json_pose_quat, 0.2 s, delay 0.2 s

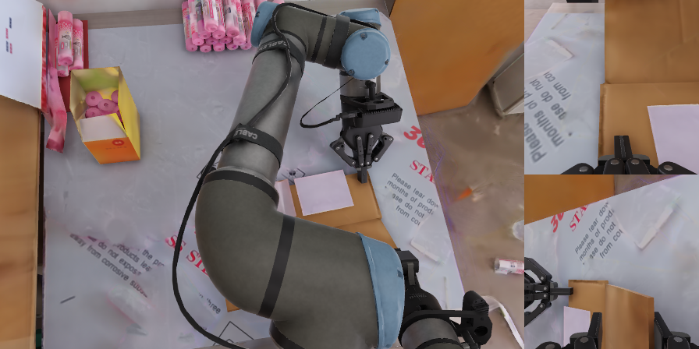R 380 -113 82, 68 -10 -73, -73 -15 -66, 43. L 567 -90 19, -75 -14 -64, -18 98 0, 0. Camera 284 197 865, 32 -9 -94, -3 -100 9
{"right": {"position": [0.380, -0.113, 0.082], "rotation": [0.204, -0.692, 0.621, -0.307], "gripper": 0.043}, "left": {"position": [0.567, -0.090, 0.019], "rotation": [0.422, 0.084, -0.902, 0.039], "gripper": 0.000}}

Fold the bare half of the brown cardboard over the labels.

{"right": {"position": [0.447, -0.101, 0.142], "rotation": [0.289, -0.694, 0.591, -0.292]}}
